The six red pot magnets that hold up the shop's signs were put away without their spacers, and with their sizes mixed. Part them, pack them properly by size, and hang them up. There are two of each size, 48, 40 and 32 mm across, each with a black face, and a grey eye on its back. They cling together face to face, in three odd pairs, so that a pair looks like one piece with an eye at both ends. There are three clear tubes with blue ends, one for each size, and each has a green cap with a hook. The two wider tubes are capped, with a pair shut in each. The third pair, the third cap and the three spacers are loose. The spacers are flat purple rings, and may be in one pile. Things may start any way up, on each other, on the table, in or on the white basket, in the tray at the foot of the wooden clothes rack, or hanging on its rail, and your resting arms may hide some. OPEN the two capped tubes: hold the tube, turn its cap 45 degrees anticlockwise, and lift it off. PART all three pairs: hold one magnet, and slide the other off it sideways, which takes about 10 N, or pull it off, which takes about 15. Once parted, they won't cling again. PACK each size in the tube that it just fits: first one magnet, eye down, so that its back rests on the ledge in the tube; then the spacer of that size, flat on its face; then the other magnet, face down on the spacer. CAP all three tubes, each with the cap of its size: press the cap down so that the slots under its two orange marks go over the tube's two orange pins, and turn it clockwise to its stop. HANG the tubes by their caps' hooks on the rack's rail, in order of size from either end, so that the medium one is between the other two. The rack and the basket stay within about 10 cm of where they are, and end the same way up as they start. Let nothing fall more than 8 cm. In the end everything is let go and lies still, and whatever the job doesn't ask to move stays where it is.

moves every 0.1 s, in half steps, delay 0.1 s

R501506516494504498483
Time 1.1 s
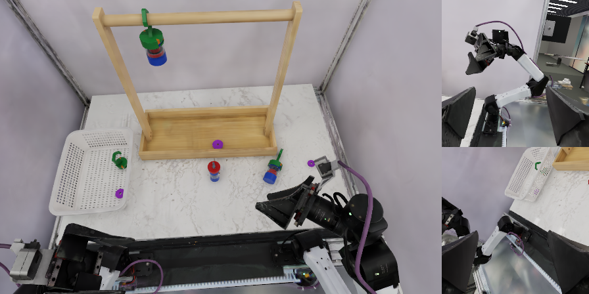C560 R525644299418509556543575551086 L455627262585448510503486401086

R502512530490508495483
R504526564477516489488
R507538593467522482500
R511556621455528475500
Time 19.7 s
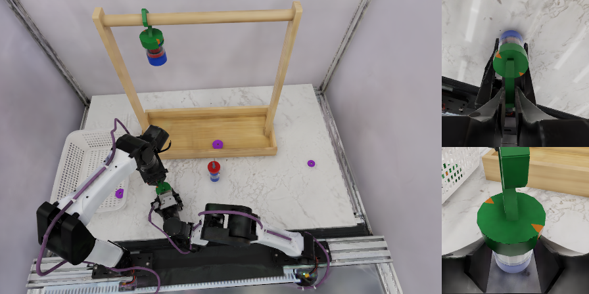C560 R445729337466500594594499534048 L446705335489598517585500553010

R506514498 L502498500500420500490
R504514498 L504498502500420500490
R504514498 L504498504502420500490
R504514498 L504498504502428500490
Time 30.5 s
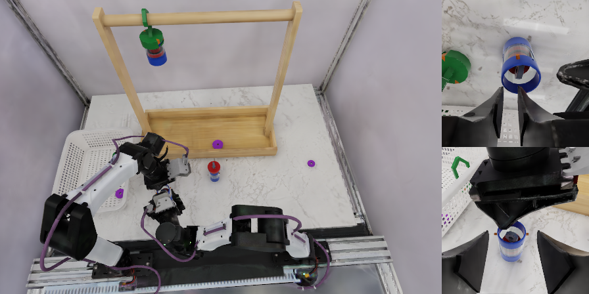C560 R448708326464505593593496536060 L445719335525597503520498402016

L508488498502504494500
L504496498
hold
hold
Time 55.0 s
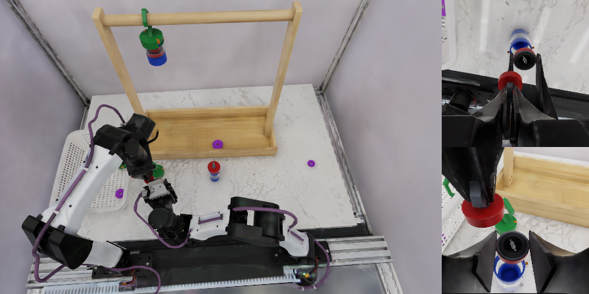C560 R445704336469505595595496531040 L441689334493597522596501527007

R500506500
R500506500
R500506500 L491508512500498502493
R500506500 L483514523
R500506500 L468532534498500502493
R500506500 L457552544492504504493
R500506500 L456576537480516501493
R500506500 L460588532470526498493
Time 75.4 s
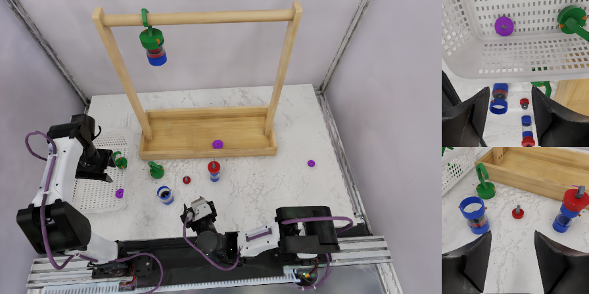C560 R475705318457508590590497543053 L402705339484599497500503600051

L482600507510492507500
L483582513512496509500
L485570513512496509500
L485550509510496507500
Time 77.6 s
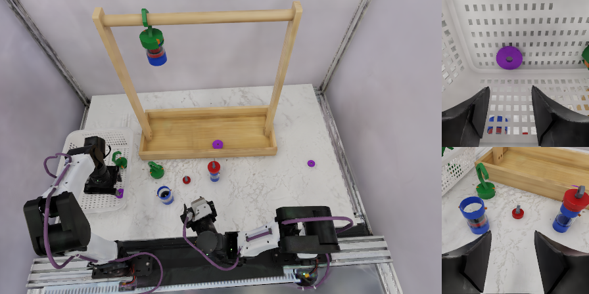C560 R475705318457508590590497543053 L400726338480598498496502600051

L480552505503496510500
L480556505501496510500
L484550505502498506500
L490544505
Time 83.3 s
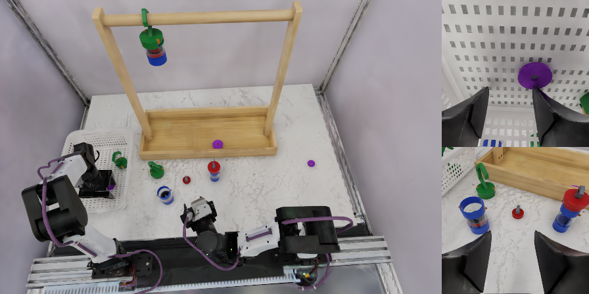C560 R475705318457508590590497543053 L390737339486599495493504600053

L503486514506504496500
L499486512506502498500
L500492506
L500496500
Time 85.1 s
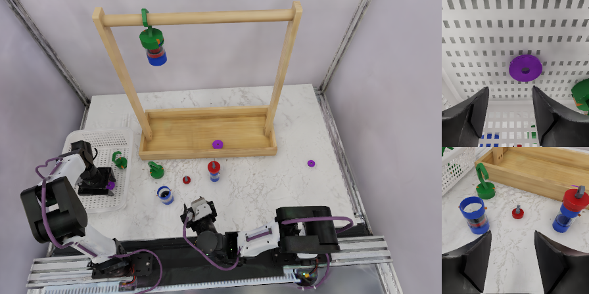C560 R475705318457508590590497543053 L391735341488599499496501600053

L490500507500536504500
L485498513500548506500
L481496517502556506500
L474496527504560508500
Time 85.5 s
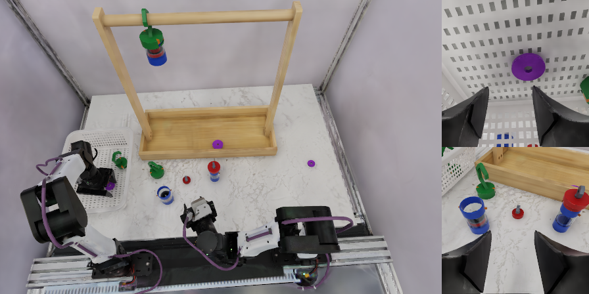C560 R475705318457508590590497543053 L390735340488599499514502599053

L472496530506562508500
L472498534506562508500
L472500534506562508500
L476502533506556506500
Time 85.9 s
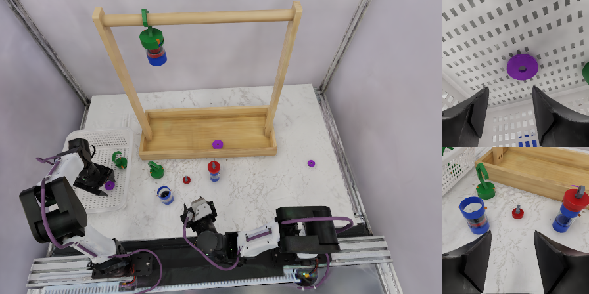C560 R475705318457508590590497543053 L388733342485599505540502592053

L478506533504548504500
L484508529504536502500
L488510529504526502500
L492510526504516500500
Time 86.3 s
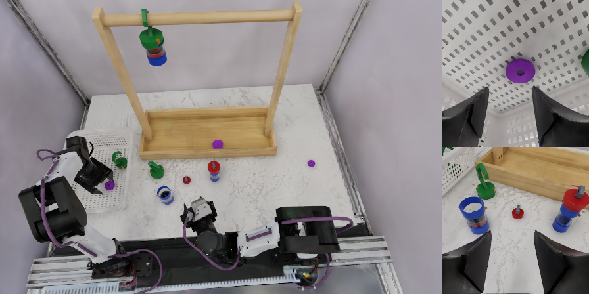C560 R475705318457508590590497543053 L386733343484598508556502582053

L492510526504510500500
L495510524504506498500
L494510526504504498500
L497510522
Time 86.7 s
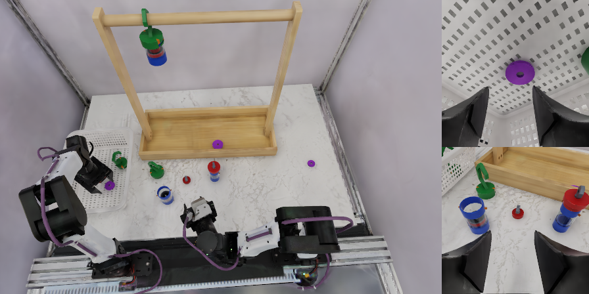C560 R475705318457508590590497543053 L385733344485598509559502580053

L497506514
L500500508
L500498504
hold
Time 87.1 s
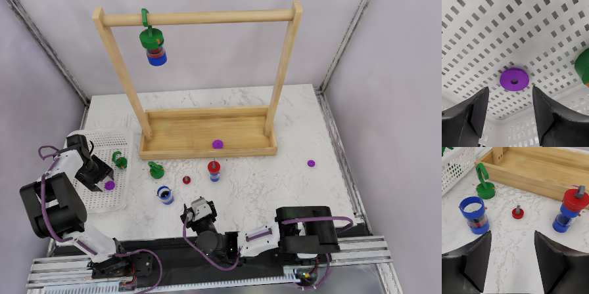C560 R475705318457508590590497543053 L385734346485598510560501580053

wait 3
L502504500
L502508504500500502500
L504514506
L504520508
L504522504
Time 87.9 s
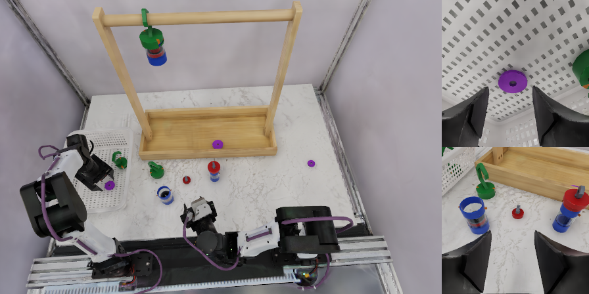C560 R475705318457508590590497543053 L384735347485598511560500580053

L504524500
L504520496
L506518492
L509518486
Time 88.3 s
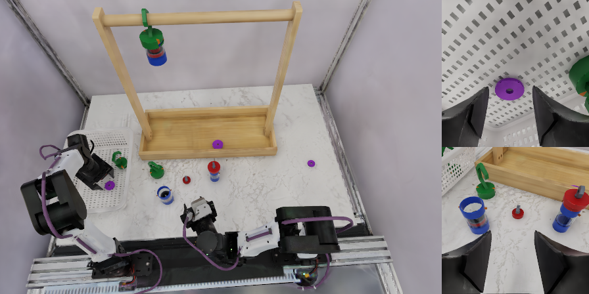C560 R475705318457508590590497543053 L384736349484598513560499580053

L509518484494500500500
L511518483494500500500
L511516483492500500500
L511516483494500500500
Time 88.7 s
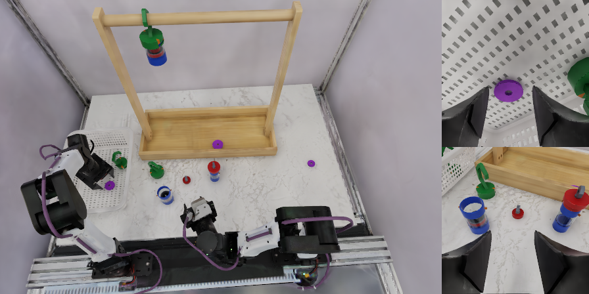C560 R475705318457508590590497543053 L384736349484598513560499580053

L509514484494500500500
L507510488
L502502496
hold
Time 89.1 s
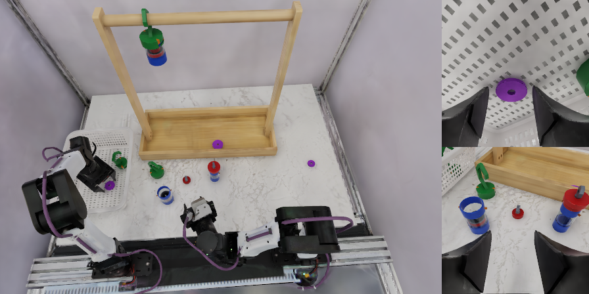C560 R475705318457508590590497543053 L385738347485598511561501580053

hold
hold
hold
hold
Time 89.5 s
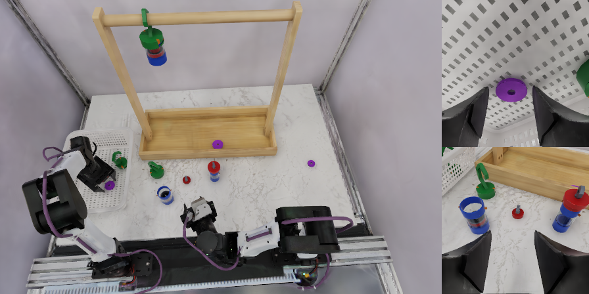C560 R475705318457508590590497543053 L385738347484598510560501580053

hold
L500500500500500500460
L500500500500500500460
L500500500500500500460
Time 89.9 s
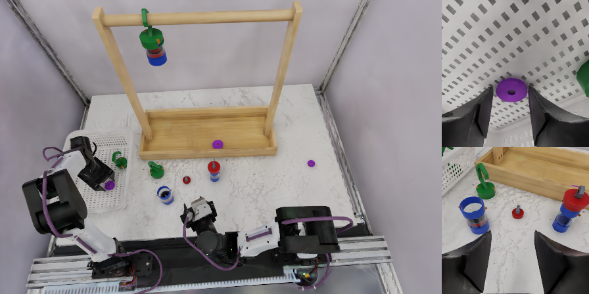C560 R475705318457508590590497543053 L385738347484598510560501580038

L500500500500500500462
L500500500500500500462
L500500500500500500462
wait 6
L502490494498500498490
L505482490494500498490
L507452484492500496490
L507422480490500495490
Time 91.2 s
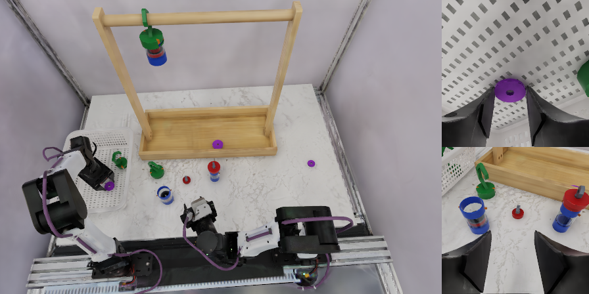C560 R475705318457508590590497543053 L385738345485599508560503580038

L507378488
L504344494500502500490
L519332491504514500490
L537340482506524500490
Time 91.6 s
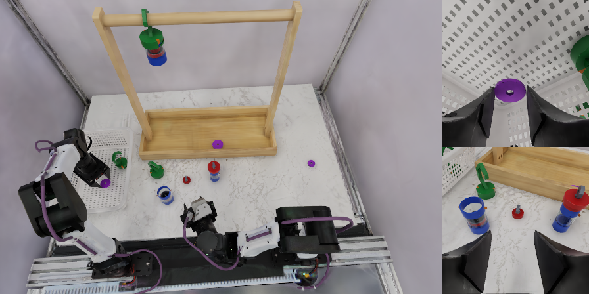C560 R475705318457508590590497543053 L385721347485599507560503580038

L572374464502544500490
L599400452500560498490
L624430443500574498490
L638446440502582498490
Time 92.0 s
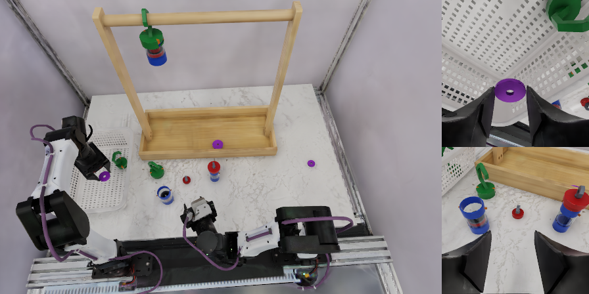C560 R475705318457508590590497543053 L398706344486598513577503564038

L644476434502586496490
L644498432500586496490
L634522438500580496490
L627534447502576496490
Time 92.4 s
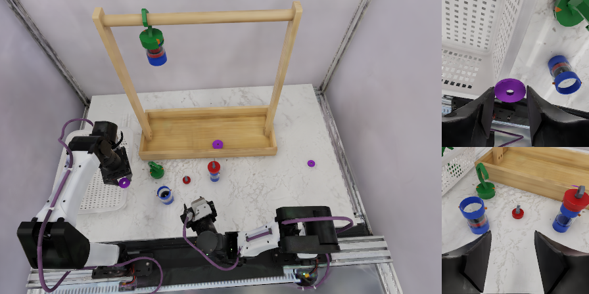C560 R475705318457508590590497543053 L421705334492598517597503525038

L615538459504568494490
L606536468506562492490
L587528477506552492490
L575522480507544490490
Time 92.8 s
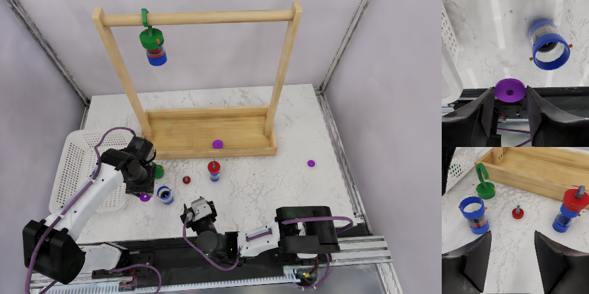C560 R475705318457508590590497543053 L437713325497599516600504491038

L555512487507532490490
L541508488504524492490
L526502496504516492490
L518496499502510492490
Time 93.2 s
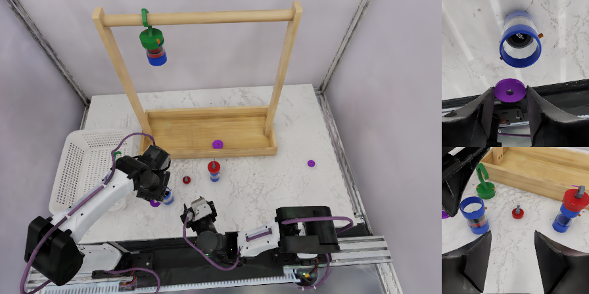C560 R475705318457508590590497543053 L444715323500598517598504479038

L510494503502506494490
L508494500502506494490
L508494500502506494490
L508494500502506494490
L508494500502506494490
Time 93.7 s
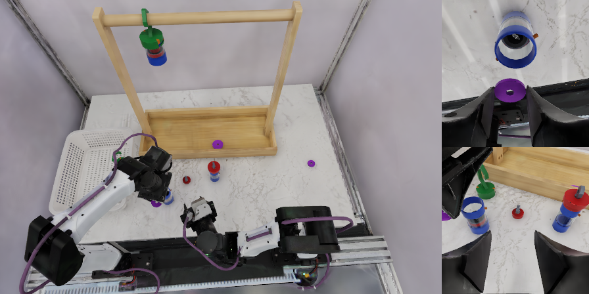C560 R475705318457508590590497543053 L444715323501598518597503478038

L506494500502504494490
L504496500
hold
hold
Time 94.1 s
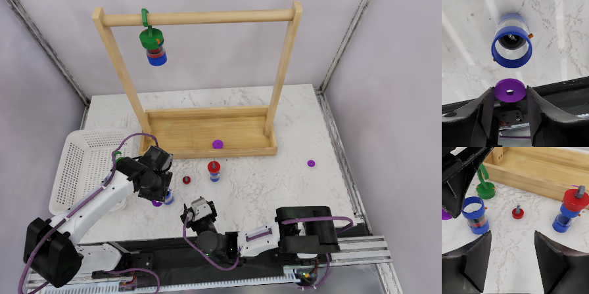C560 R475705318457508590590497543053 L445714323504598519597501476038

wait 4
L501500512
L504502526
L511506545
L518510563
L518512561
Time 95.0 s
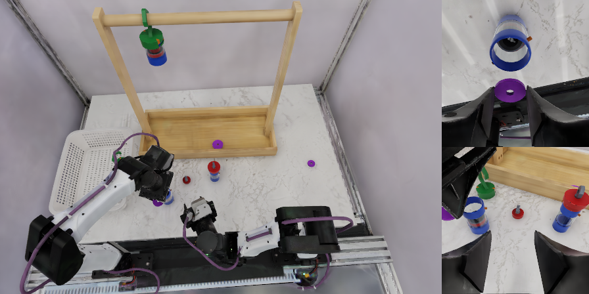C560 R475705318457508590590497543053 L446716326503599517597502475038

L515512549
L508510529
L505506518
L503506512
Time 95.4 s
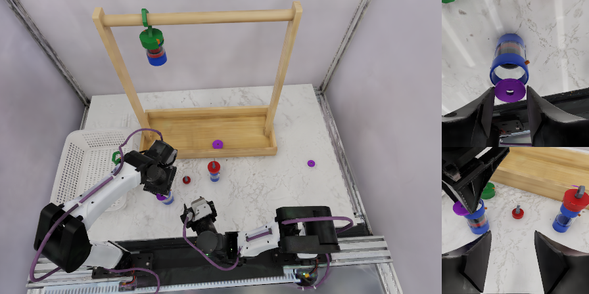C560 R475705318457508590590497543053 L448718330504598519597501475038

L500506508
L500506506
L498506506
L498506504
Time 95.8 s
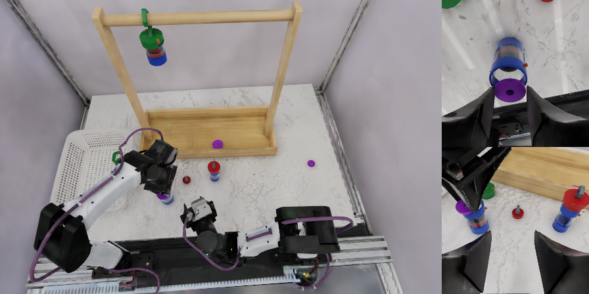C560 R475705318457508590590497543053 L448718331504598520597501475038

L498506504
L498506504
L500506504
hold
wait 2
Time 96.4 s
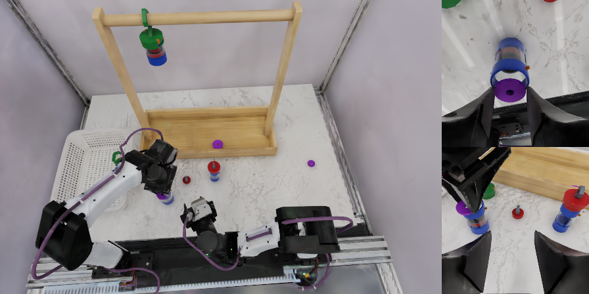C560 R475705318457508590590497543053 L448719331504598518597501475038

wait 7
L500496502500498500490
L500492500
L500490502
L500486502
L500488506
L500492506
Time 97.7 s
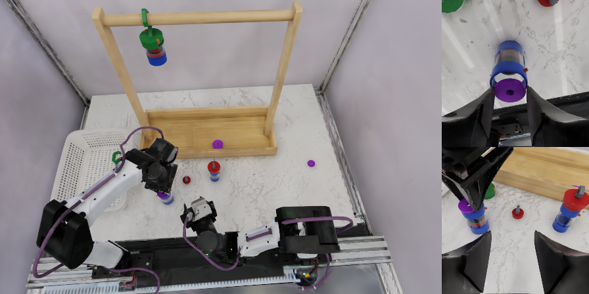C560 R475705318457508590590497543053 L448718333504598520597501475038

L498496504
L496498500
L496496496
L494496494
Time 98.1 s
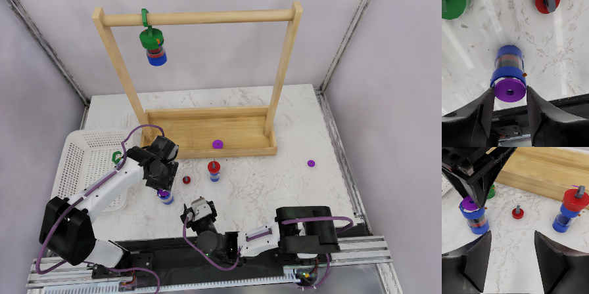C560 R475705318457508590590497543053 L449718334504598519597501476038

L494494494
L494494494
L494494494
L496494494
L496496494
L496496494
L498498496
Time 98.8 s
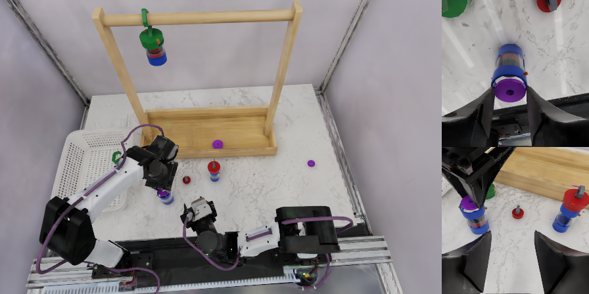C560 R475705318457508590590497543053 L448718334503598518597501476038

hold
hold
hold
L500498500502500500516
L500498500502500500516
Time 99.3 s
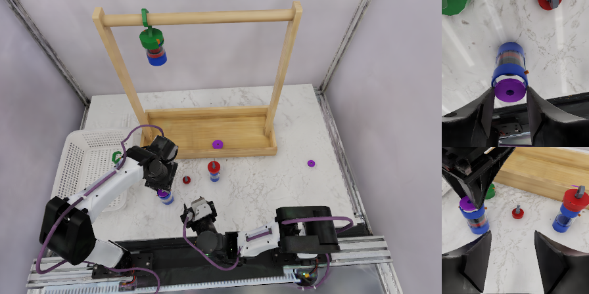C560 R475705318457508590590497543053 L448718333503598518597501476038

L500498500500500500516
hold
hold
hold
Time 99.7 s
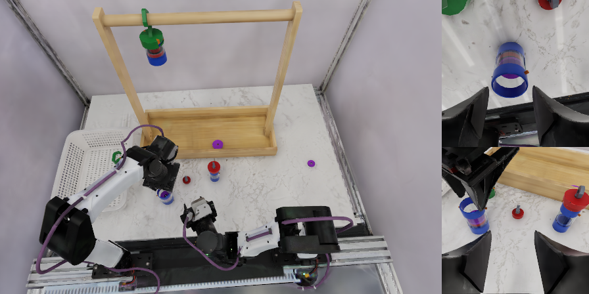C560 R475705318457508590590497543053 L448718333503598518597501476053

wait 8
L498486496
L496472492498502502500
L496442504508504498526
L497418516516506493526
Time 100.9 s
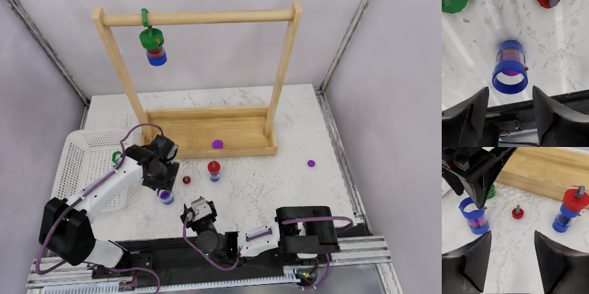C560 R475705318457508590590497543053 L448714333503598518597501476060

L500390540535508486519
L498370560549510479500
L499360584566514474500
L502356600576516468500
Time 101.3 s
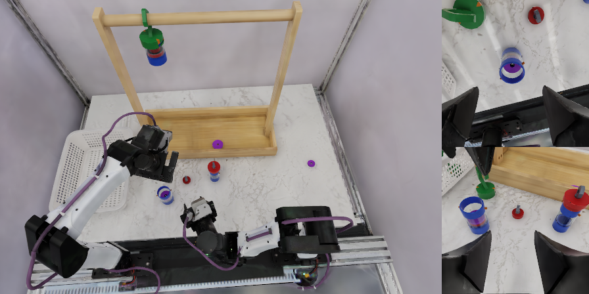C560 R475705318457508590590497543053 L448695340513591539596497473079

L507354613584518467500
L513348621590518463500
L515340623592520463500
L517332623596520464500
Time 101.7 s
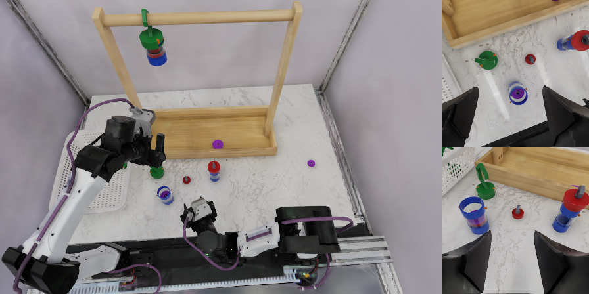C560 R475705318457508590590497543053 L446674354529566569594493468079

L515336617594520465500
L516342611592520465500
L512354601586518469500
L511360593584518471500
